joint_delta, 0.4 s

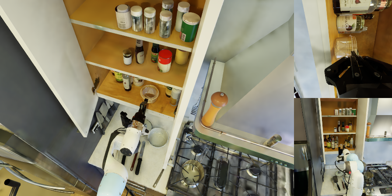R joints -32 14 36 -107 0 209 82, 796 3 616, 100 5 -3, 3 0 100, 2. Camera 198 -227 1609, 52 19 -83, 35 -94 0

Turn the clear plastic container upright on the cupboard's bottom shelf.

R499496498495499498501499
